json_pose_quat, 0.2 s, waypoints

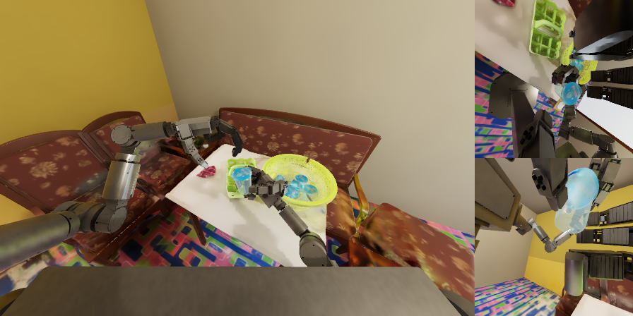R 364 -32 285, -44 80 42, -76 -58 30, 33, tips -59 -71 133, -72 -121 139, -40 -121 127, -6 -90 64. L 392 59 397, -42 -25 -87, 54 -84 -2, 84, tips -60 67 140, -75 158 130, -56 189 129, -11 105 32. Base. Camera 55 -2 664, 78 0 -63, 0 -100 1
{"right": {"position": [0.364, -0.032, 0.285], "rotation": [0.300, -0.411, 0.350, 0.787], "gripper": 0.033, "thumb": [-0.059, -0.071, 0.133], "index": [-0.072, -0.121, 0.139], "middle": [-0.040, -0.121, 0.127], "ring": [-0.006, -0.090, 0.064]}, "left": {"position": [0.392, 0.059, 0.397], "rotation": [0.060, 0.928, 0.274, -0.245], "gripper": 0.084, "thumb": [-0.060, 0.067, 0.140], "index": [-0.075, 0.158, 0.130], "middle": [-0.056, 0.189, 0.129], "ring": [-0.011, 0.105, 0.032]}, "base": [0.000, 0.000, 0.000]}

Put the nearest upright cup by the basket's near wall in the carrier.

{"right": {"position": [0.360, -0.031, 0.271], "rotation": [0.291, -0.423, 0.374, 0.772], "gripper": 0.026, "index": [-0.073, -0.122, 0.139]}, "left": {"gripper": 0.087, "thumb": [-0.059, 0.067, 0.139], "index": [-0.075, 0.157, 0.130]}, "base": [0.000, 0.000, -0.001]}
